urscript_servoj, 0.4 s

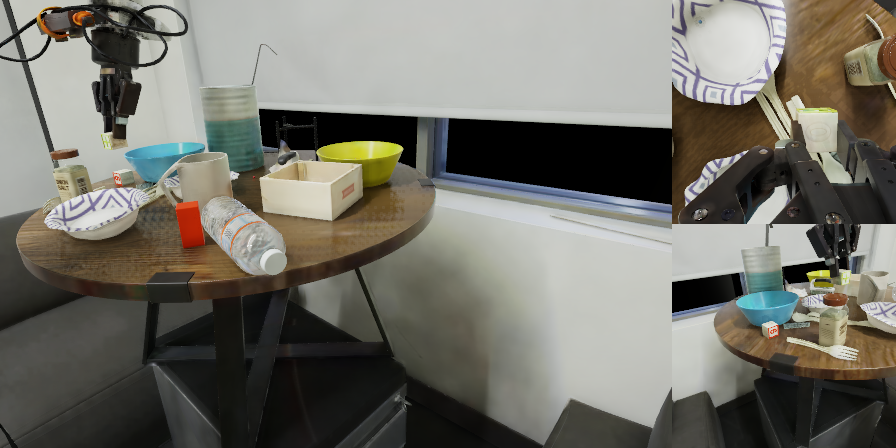R joints 1 1 18 -108 4 93 21, 455 175 136, -26 0 -97, 4 100 -1, 29. Camera 93 -595 238, 74 56 -37, 59 -81 -5
servoj([0.0216, 0.0235, 0.3056, -1.8937, 0.0705, 1.6309, 0.3634])
rq_move(172)

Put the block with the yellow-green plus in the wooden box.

servoj([-0.0304, 0.0775, 0.2578, -1.7883, 0.0308, 1.5569, 0.2275])
rq_move(254)
